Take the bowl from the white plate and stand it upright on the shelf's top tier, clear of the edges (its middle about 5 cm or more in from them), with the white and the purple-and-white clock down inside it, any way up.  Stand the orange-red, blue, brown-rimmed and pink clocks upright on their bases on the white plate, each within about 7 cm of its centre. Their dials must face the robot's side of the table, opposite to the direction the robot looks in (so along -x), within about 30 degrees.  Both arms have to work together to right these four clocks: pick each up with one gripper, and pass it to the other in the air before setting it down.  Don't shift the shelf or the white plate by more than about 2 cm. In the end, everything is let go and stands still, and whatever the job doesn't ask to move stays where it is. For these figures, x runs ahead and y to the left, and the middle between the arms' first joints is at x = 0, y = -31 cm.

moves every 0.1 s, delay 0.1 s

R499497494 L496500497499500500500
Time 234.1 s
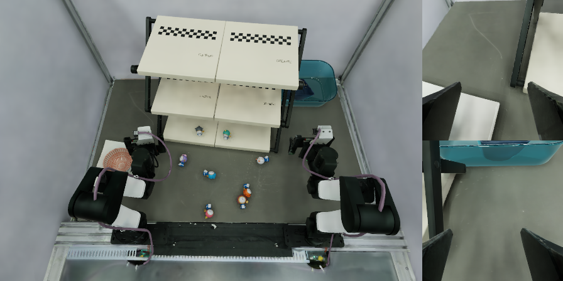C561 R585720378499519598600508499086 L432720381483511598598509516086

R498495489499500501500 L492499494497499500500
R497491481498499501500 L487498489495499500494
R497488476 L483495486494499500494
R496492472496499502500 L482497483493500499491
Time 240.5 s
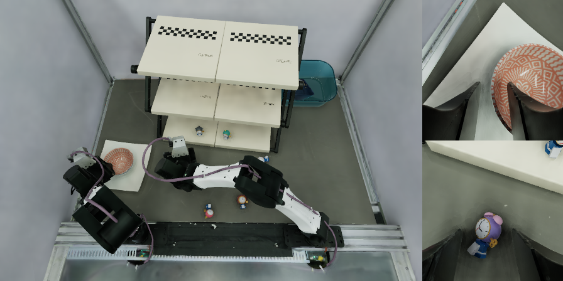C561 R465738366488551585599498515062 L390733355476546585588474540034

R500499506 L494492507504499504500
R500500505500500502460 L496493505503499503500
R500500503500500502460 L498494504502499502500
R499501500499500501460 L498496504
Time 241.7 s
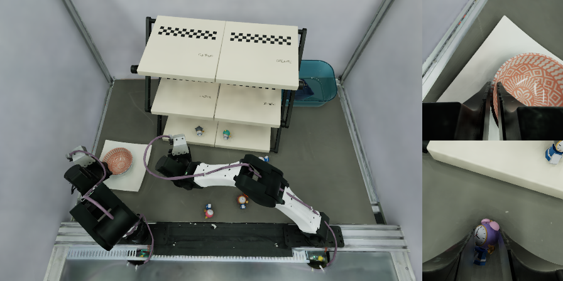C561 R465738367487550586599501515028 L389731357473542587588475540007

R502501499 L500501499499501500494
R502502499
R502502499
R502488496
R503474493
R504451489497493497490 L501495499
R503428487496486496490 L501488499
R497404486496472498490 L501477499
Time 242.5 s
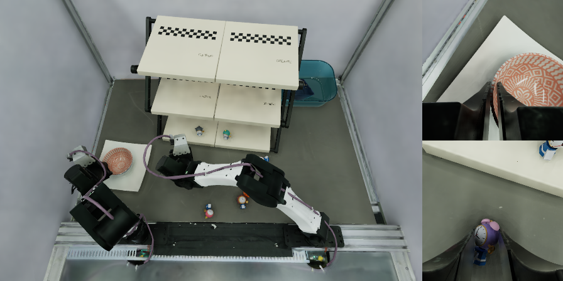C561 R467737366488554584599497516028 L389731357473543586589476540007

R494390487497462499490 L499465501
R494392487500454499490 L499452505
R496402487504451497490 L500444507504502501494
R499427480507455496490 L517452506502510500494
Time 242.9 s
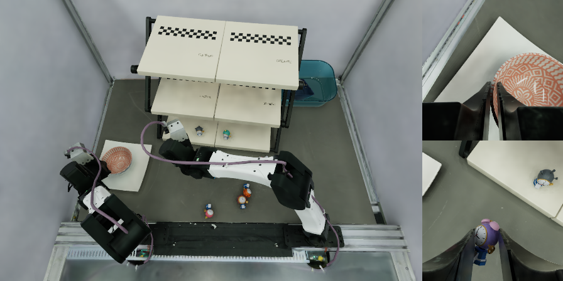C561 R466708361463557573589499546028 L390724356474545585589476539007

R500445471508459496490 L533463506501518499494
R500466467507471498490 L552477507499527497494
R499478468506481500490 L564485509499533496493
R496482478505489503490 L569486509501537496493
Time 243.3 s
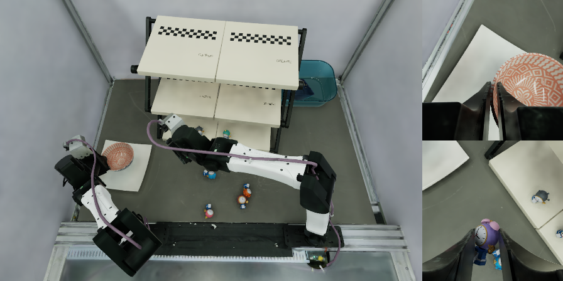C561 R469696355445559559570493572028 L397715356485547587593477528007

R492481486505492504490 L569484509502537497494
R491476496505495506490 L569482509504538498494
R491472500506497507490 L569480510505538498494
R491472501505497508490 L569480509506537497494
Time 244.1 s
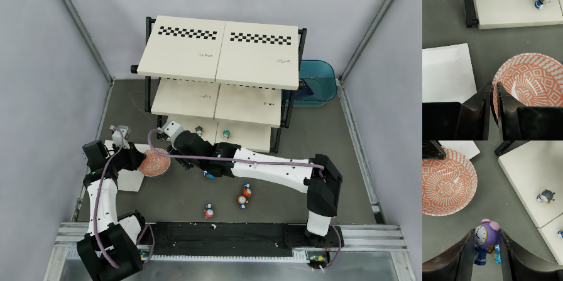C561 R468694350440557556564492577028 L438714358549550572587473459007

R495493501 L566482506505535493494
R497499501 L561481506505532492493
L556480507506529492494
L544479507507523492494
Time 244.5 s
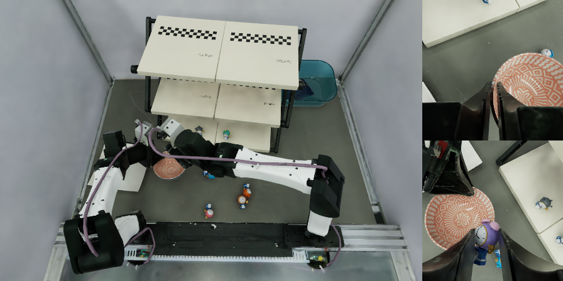C561 R467692350438554557563492577028 L456715358570549552570469435007

L536479507507518493494
L524479507507512493493
L516479507506508494494
R500502500 L511480506506506494494
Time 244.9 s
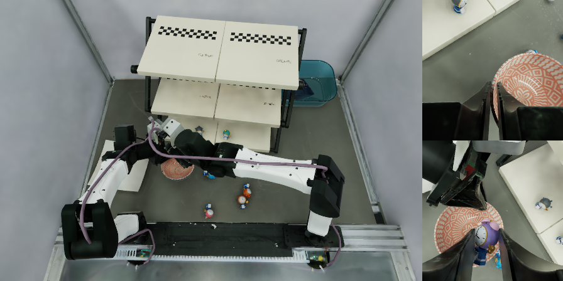C561 R467691350438554557563492577028 L462714358576548544561469427007

R500503500 L510481505505505494493
R501503500 L510482504505505494493
R501503500 L510482504504505494493
R501503500 L509484504504505494494
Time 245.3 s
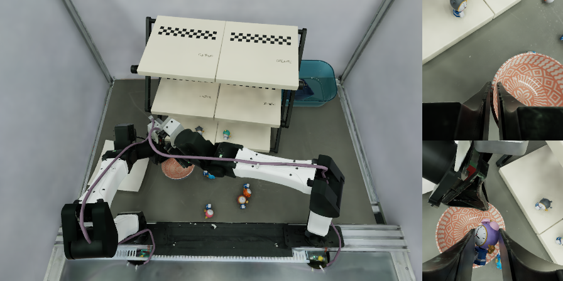C561 R467691350438554557563492577028 L463713359577546544560470426007

R501503500 L507488502503504496494
R501503500 L504495500501502497494
R501503500 L502499498
R501503500
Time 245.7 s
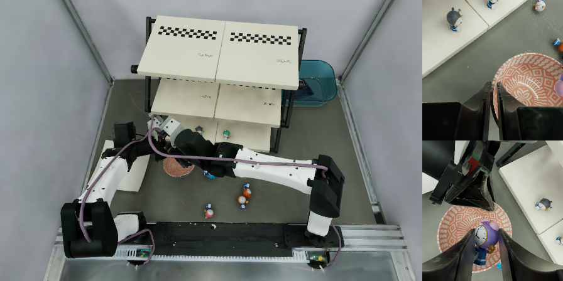C561 R467691350438554557563492577028 L465709360581541542556470422007

R501503500 L500502499
R501503500 L499502499
R501503500 L499502499
R501503500 L499502499
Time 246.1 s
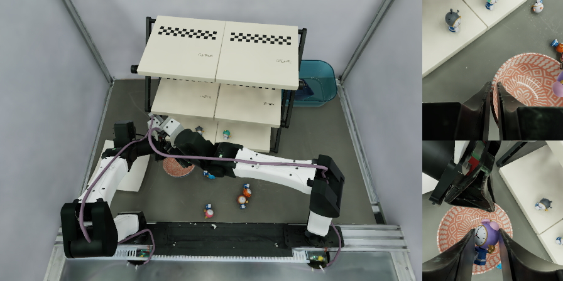C561 R467691350438554557563492577028 L465709360581541542555469423007

R501503500 L499502499
R501503500 L499502499
R500503500 L499502499
R500502500 L499502499
R500502500 L499502499
L499502499
L499502499
L499502499
L499502499
L499502499
L499502499
R498514500500497498490 L499502499
R495527499499494496490 L499502499
R495537499499493496490
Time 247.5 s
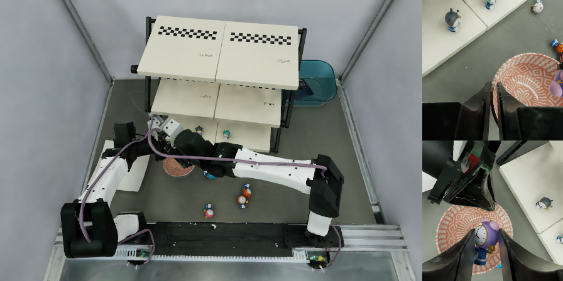C561 R467693350438555556563491577028 L465709360581541542556469423007

R496545498499493497490
R498540499499495499490
R497529501500496501490
R496514503501497503490
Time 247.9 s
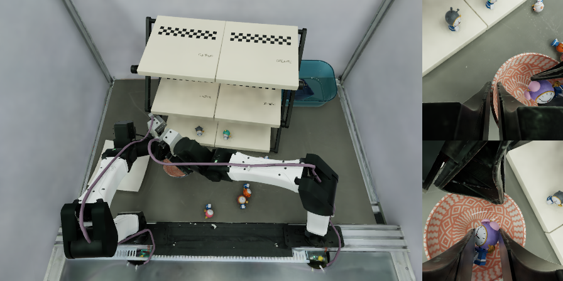C561 R467705349439560553559490580028 L465709360581541542556469423007

R496505504501498504490
R497501503501498503516
R498501502501498502516
R500503502500498501515
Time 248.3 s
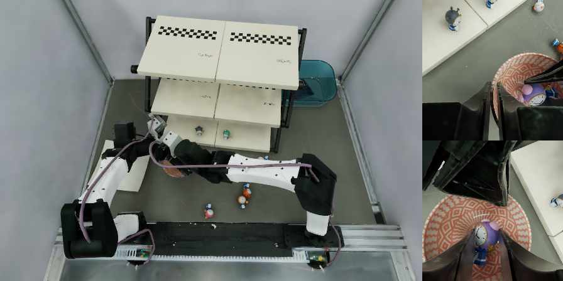C561 R466707349438558553559490580041 L465709360581541542556469423007

R501504502
R501504501
R501503501
R501501501
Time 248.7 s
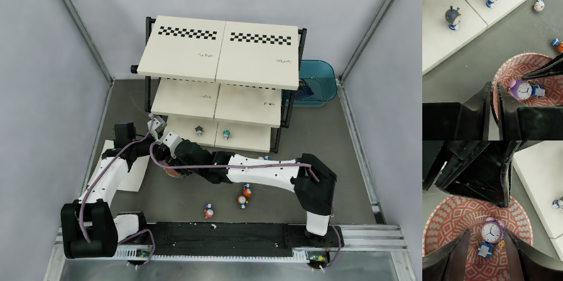C561 R466707349437557552558490581043 L465709360581541542556469423007

hold
hold
R501487500
R501474500
R510458501501500498500
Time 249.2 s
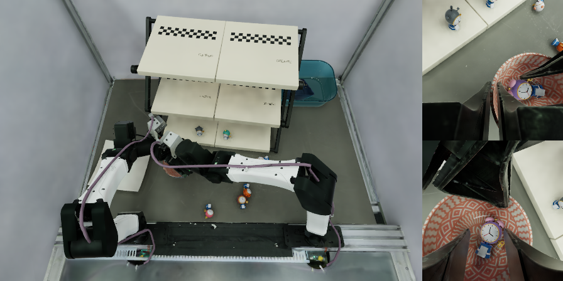C561 R466708349437558551557490581043 L465709360581541542556469423007

R518442502503499496500
R546457504505497488500
R573474504507495481500
R591497505508492470500
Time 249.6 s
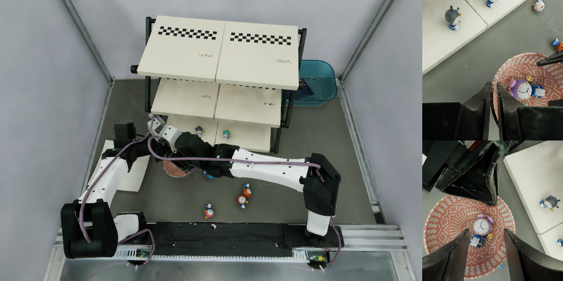C561 R470698350439560552555486582043 L465709360581541542556469423007

R597517505508488462500
R590530505507483454500
R587537505506480449500
R581536506503476448500
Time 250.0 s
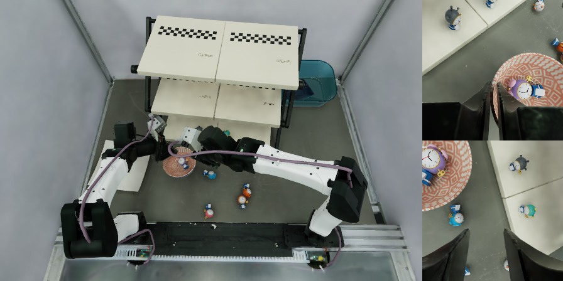C561 R498704353458576550535463586043 L465709360581541542556469423007

R578533506501474448500
R574533508497472448500
R572536507493470448500
R570540506488469448505
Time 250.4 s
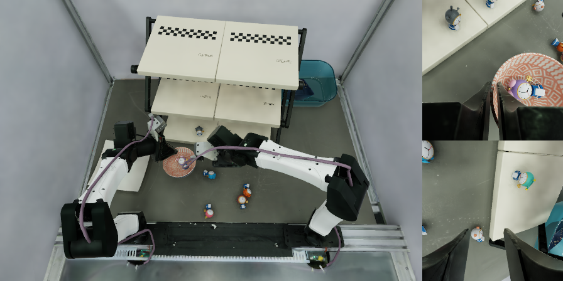C561 R515712356479587544501456590043 L465709360581541542556469423007

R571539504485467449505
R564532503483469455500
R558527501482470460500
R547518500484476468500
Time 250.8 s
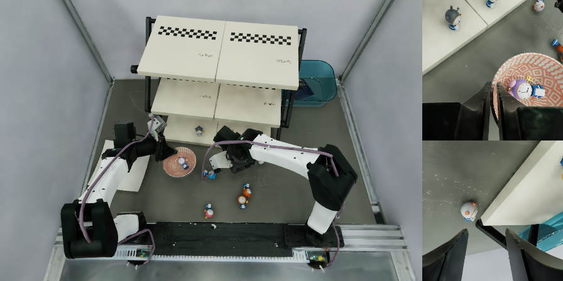C561 R532725359507595530461475589048 L465709360581541542556469423007

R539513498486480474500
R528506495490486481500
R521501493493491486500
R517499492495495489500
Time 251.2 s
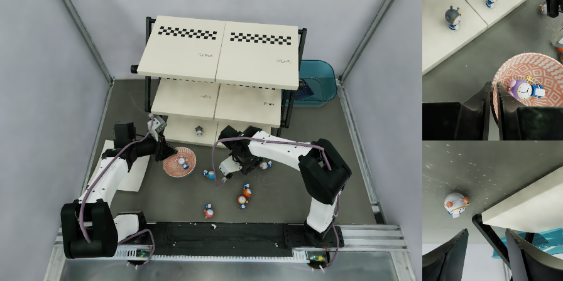C561 R539730361519596522443492582048 L465709360581541542556469423007

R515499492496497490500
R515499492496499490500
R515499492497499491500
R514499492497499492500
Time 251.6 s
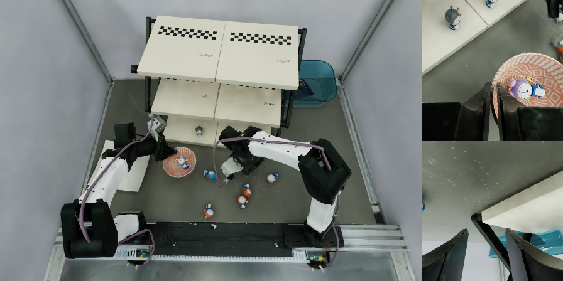C561 R540730360520595522441494581048 L465709360581541542556469423007

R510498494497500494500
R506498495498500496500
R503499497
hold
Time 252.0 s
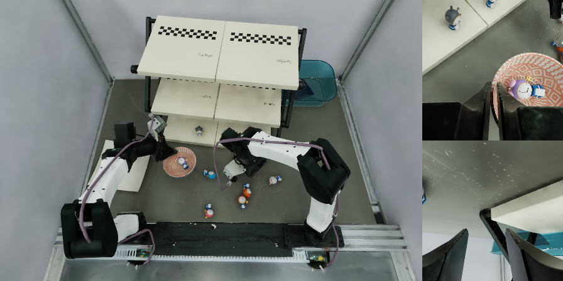C561 R544730358527594519440501580048 L465709360581541542556469423007

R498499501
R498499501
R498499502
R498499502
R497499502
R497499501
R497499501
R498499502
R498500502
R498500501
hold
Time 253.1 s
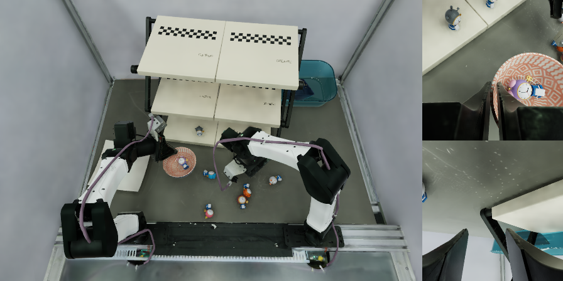C561 R544729359527594519440501580048 L465709360581541542556469423007

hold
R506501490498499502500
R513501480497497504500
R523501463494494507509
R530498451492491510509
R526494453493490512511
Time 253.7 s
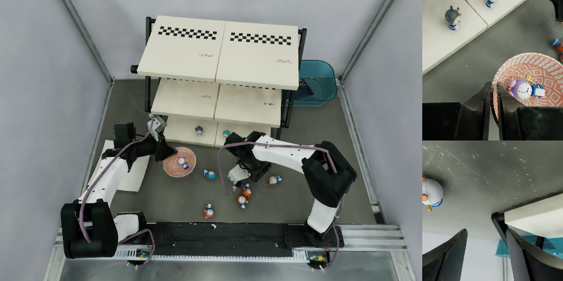C561 R550730350525596516438503579056 L465709360581541542556469423007

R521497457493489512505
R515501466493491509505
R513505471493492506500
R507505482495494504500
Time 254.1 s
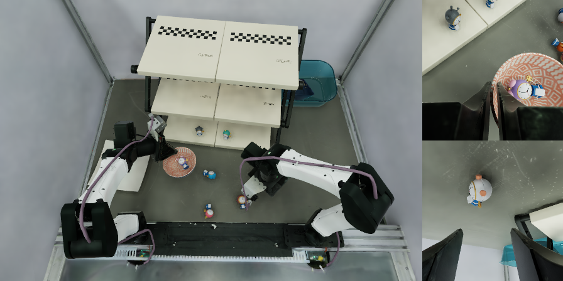C561 R556728340515598515432499574062 L465709360581541542556469423007

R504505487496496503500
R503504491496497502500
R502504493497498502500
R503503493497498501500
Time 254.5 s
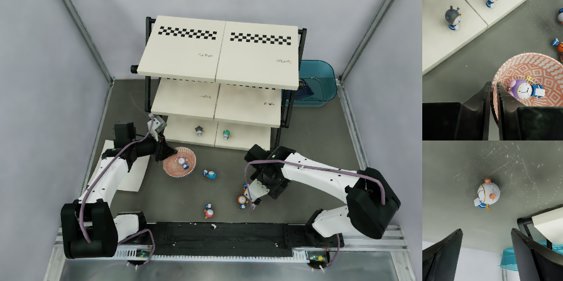C561 R556728338513598513431499572062 L465709360581541542556469423007

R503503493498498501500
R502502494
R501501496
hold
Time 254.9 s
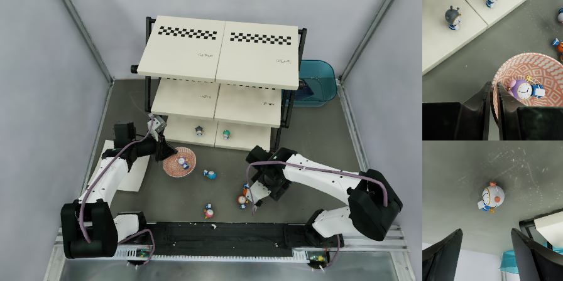C561 R557729337512599512430500571062 L465709360581541542556469423007

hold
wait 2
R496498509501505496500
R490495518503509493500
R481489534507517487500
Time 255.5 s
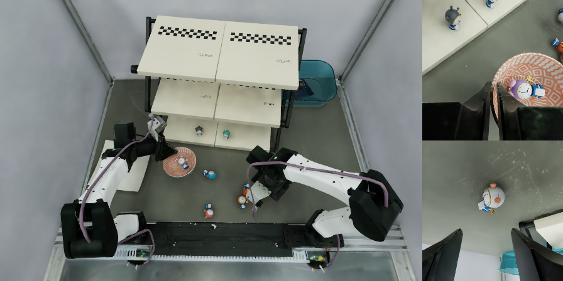C561 R556729337513599510431502572062 L465709360581541542556469423007

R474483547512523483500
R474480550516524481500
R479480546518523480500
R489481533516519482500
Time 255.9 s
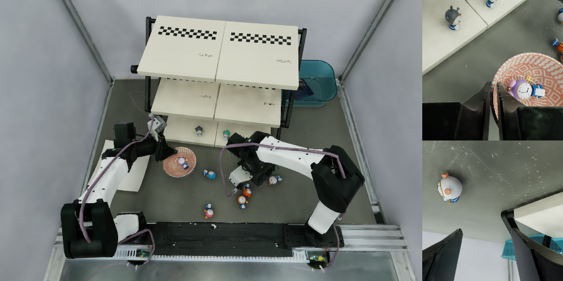C561 R546727353529595515446503584062 L465709360581541542556469423007

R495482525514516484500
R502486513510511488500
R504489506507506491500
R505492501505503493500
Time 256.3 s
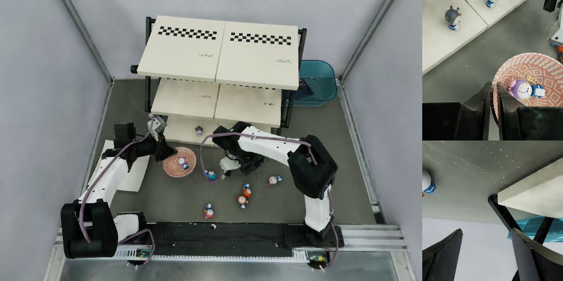C561 R544724359540590518457501590062 L465709360581541542556469423007

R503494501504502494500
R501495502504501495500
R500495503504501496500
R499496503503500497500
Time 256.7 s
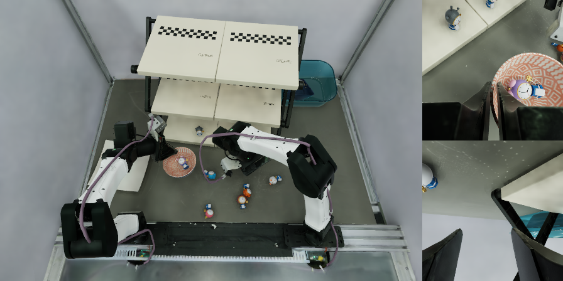C561 R545723358543588519458501591062 L465709360581541542556469423007

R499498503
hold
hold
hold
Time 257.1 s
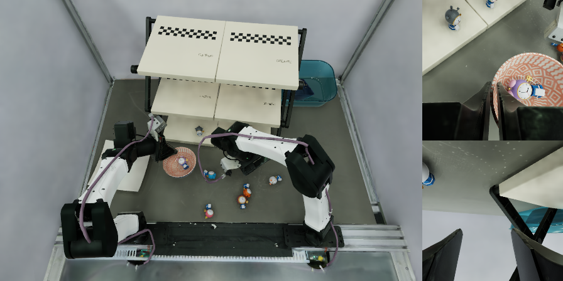C561 R545723359544587521458500591062 L465709360581541542556469423007

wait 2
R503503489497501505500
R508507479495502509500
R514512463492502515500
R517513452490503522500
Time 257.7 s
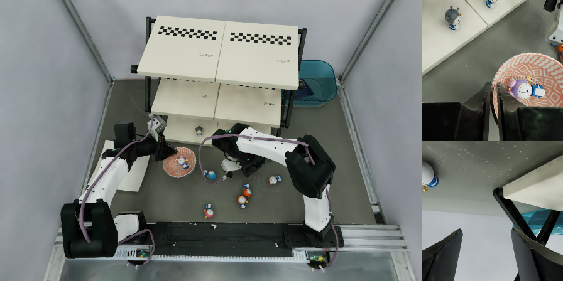C561 R548725355544588517459503591062 L465709360581541542556469423007

R513511453491503526500
R507512458492503527500
R501513468493501523500
R500514475493501519500
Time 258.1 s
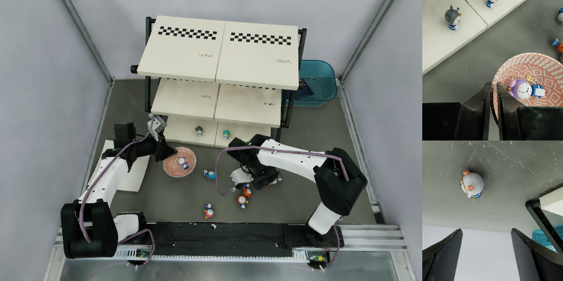C561 R553726341527596510462501592062 L465709360581541542556469423007

R496511486495500514500
R495508493496500510500
R494505497498499508500
R496504498498499507500
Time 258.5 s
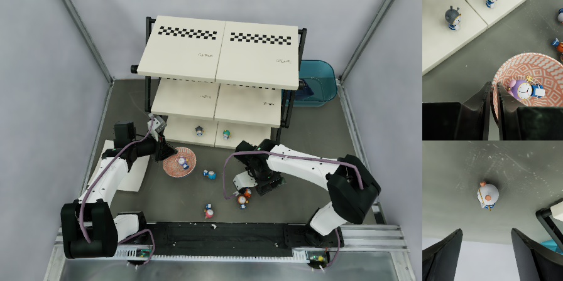C561 R553728338521597508462501593062 L465709360581541542556469423007

R497504498498499506500
R498504497498499506500
R498503498499499505500
R497501499499499503500
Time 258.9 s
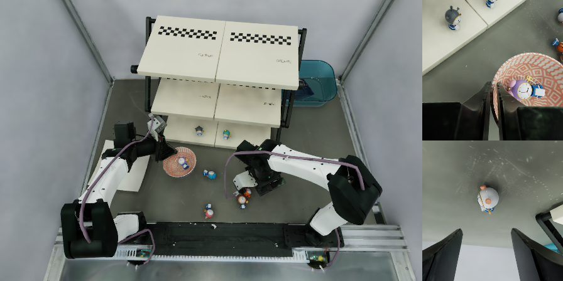C561 R553729337517598506462501592062 L465709360581541542556469423007

R497500500
hold
hold
hold
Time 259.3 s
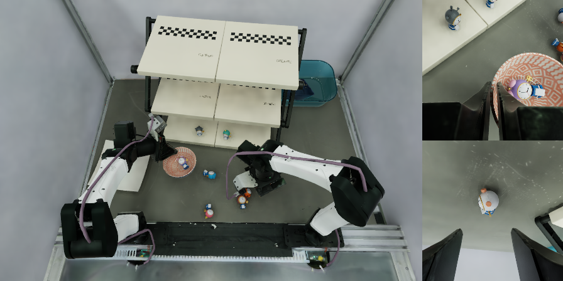C561 R552729337515599506461500592062 L465709360581541542556469423007

hold
R501511502
R501522503
R501532503
R502537501
R501533502
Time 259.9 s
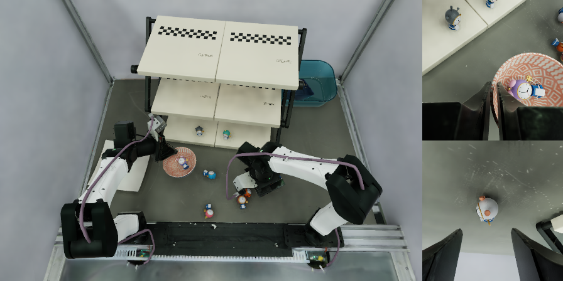C561 R553734337515599506462501592062 L465709360581541542556469423007

R500528503
R499518503
R499512502
R500506501
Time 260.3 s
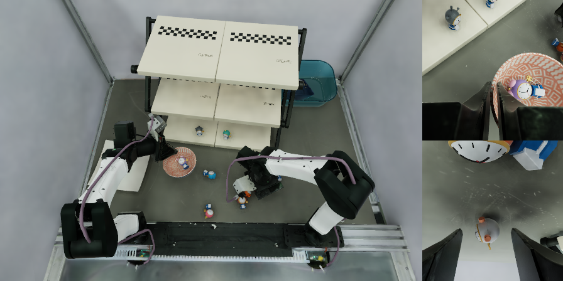C561 R553741338515599506462500592062 L465709360581541542556469423007

R501505500
R503505498
R503505498
R504504498499500498460
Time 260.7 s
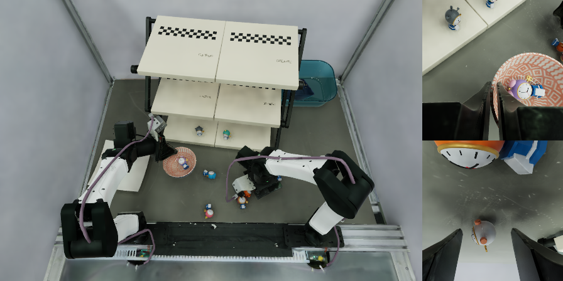C561 R552741338514599507462499592062 L465709360581541542556469423007

R503503498499500499460
R502501499500500500460
R501500499500500500472
R501500500500500500473
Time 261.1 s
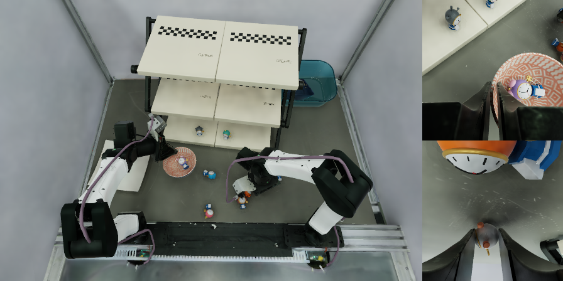C561 R553742338515599506461500592029 L465709360581541542556469423007

R501500499500500500473
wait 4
R500490499
R500479499
R492460499502503502490
R483440500504506505490
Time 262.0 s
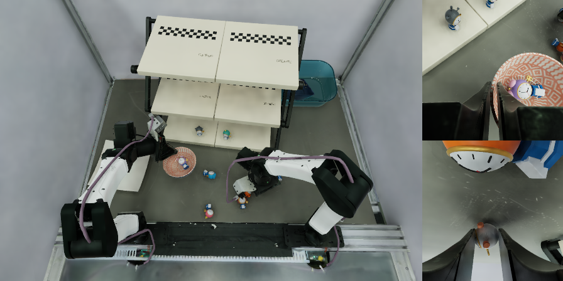C561 R554740337516599504461502592029 L465709360581541542556469423007

R459432504510514515490
R443435501513522522490
R434443495511528527490
R429448494509532530490
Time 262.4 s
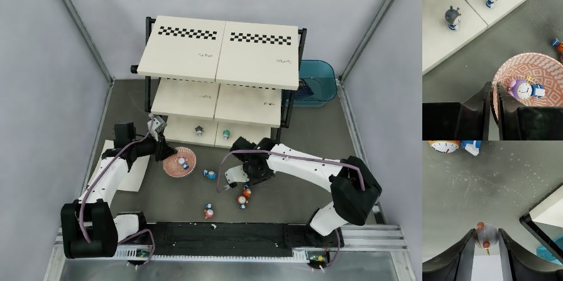C561 R542724341504599515471487595029 L465709360581541542556469423007

R426448496506534534490
R422447498504534536490
R419448499500533539490
R415449500498532541490
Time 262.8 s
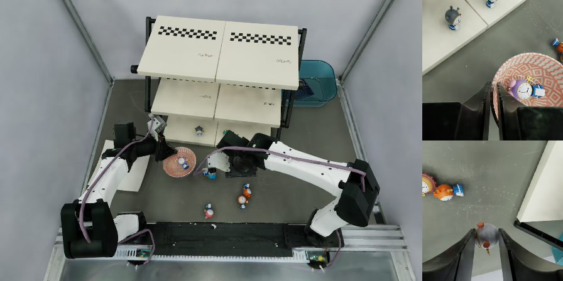C561 R522710341482595524502476597029 L465709360581541542556469423007

R413450501495529542490
R410449501493527542490
R405455501492522537490
R402462501493517533490
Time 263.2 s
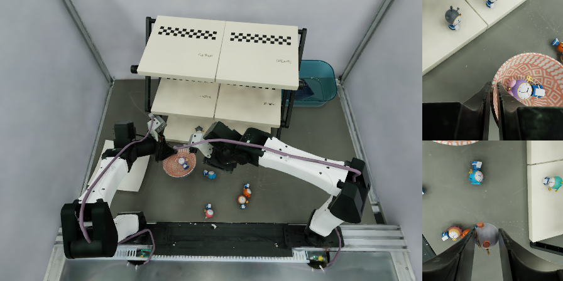C561 R498697342456585530537486592029 L465709360581541542556469423007

R408475500495511524490
R418484499497507517490
R436486499498505512490
R449484500500504511490
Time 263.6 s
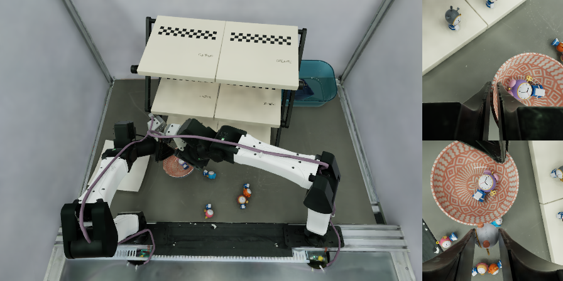C561 R475697343449580530544495589029 L465710360580542543556470423007

R466482499500504510490
R468479497501502512490 L503499499
R469478497502501513490 L503499498497500498494
R469479497502501514490 L503499498497500498494
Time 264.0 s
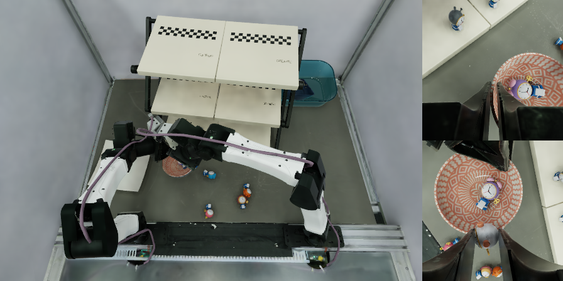C561 R474698344452583530547494588029 L464710360580542543557472423007

R469478497502501514490 L503499498
R469478497502501514490 L503499498
R470479497502500514490 L503499498
R470480497502499514490 L502500499
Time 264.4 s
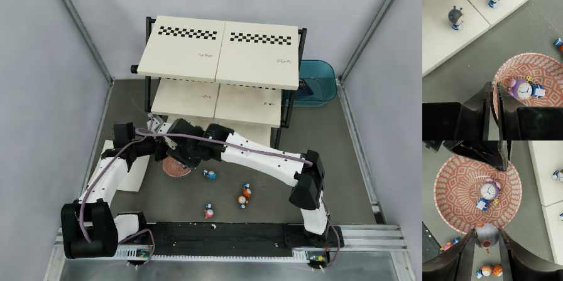C561 R474697344453583532548494588029 L464710360580542543557470423007

R472481497501499514490 L502499499
R487488501501500507490
R502497507 L497502502
R509503508501502497490 L497503502
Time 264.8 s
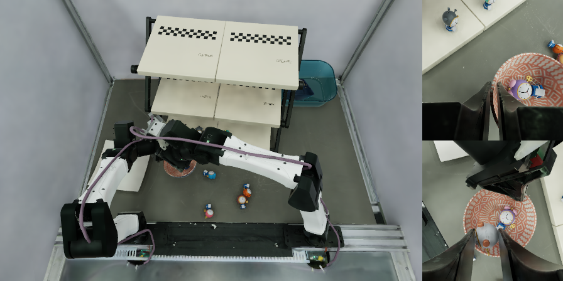C561 R464691341440574531546501589029 L466708359582540542555467423007

R510504506501501496490 L497504501
R509504505501501496490 L497504501
R509504505501501496490 L497503501
R508504503501500497490 L497503501
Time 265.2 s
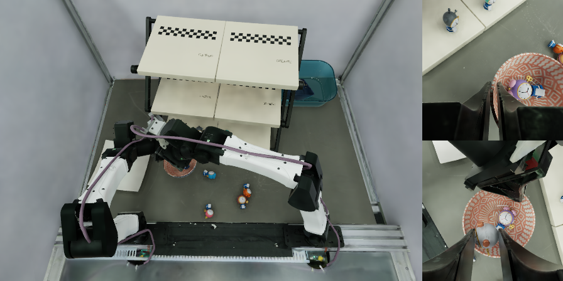C561 R464691342441574531547501588029 L466709359582540542555468423007

R507503501501500497490 L497503501
R505503500 L498502501
R504502500 L498502500
R503502500
